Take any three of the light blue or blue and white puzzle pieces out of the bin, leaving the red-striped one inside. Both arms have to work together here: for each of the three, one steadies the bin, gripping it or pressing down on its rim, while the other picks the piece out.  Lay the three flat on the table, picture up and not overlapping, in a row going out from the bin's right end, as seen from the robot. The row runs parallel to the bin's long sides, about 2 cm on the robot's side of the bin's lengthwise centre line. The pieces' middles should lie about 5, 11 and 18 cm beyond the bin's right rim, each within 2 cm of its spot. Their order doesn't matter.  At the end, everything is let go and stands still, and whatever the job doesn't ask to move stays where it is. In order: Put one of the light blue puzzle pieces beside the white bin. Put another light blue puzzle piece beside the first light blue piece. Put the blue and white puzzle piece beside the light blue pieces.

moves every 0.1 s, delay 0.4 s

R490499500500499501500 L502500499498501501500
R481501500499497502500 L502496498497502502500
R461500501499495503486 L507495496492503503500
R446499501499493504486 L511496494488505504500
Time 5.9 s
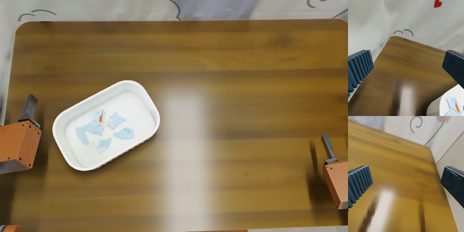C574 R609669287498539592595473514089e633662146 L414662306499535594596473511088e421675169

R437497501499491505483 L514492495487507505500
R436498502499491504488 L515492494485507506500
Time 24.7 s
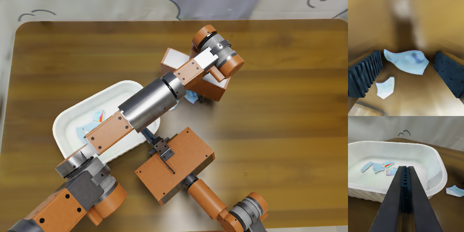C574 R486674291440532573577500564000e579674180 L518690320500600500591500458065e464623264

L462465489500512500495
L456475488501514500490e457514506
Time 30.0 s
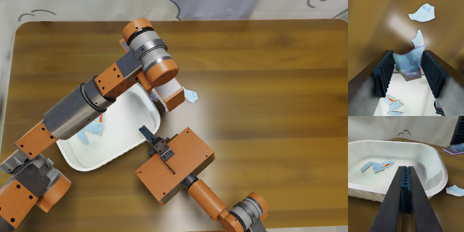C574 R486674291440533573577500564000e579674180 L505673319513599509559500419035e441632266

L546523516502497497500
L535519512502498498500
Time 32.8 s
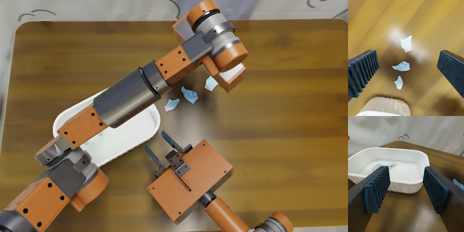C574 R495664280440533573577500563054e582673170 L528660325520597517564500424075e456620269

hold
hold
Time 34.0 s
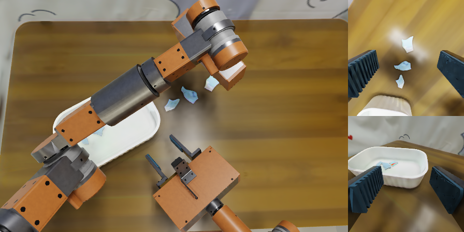C574 R497663278440534573577500563060e583673168 L528660325520596517565500424075e456619269

hold
hold
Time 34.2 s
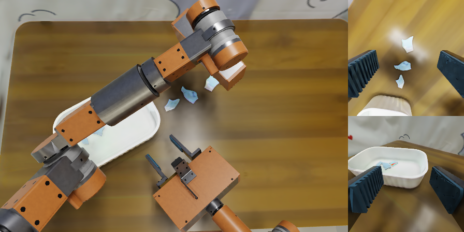C574 R497663278440534573577500563060e583673168 L528660325520596517565500424075e456619269

done
